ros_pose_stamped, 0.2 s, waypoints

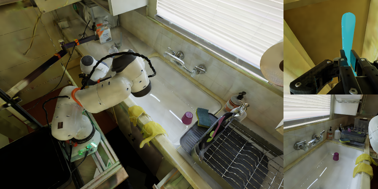R 201 463 163, -1 54 -84, -98 15 11, 15. Camera 60 -463 1006, 36 50 -79, 81 -59 0
pose: {position: {x: 0.2010, y: 0.4633, z: 0.1633}, orientation: {x: -0.613, y: 0.738, z: 0.220, w: 0.174}}
gripper: {position: 0.0146}

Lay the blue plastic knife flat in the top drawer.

pose: {position: {x: 0.1746, y: 0.4949, z: 0.1333}, orientation: {x: -0.611, y: 0.739, z: 0.232, w: 0.162}}
gripper: {position: 0.0004}
